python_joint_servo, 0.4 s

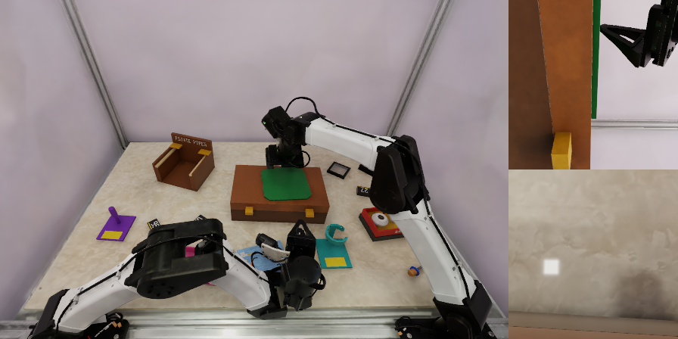R joints 38 140 132 -55 19 31, 478 -75 109, 52 2 -85, 6 -100 2, 63. L joints -82 146 83 61 -72 -93, 233 -104 87, 99 -17 0, 0 2 100, 29. Camera -172 28 638, 76 -1 -65, -1 -100 1
right.servo_j([0.669, 2.448, 2.296, -0.965, 0.325, 0.535])
right.gripper.move(0.063)
left.servo_j([-1.428, 2.554, 1.453, 1.067, -1.262, -1.621])
left.gripper.move(0.029)

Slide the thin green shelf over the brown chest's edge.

right.servo_j([0.668, 2.405, 2.180, -0.840, 0.322, 0.527])
left.servo_j([-1.344, 2.583, 1.518, 1.039, -1.174, -1.586])
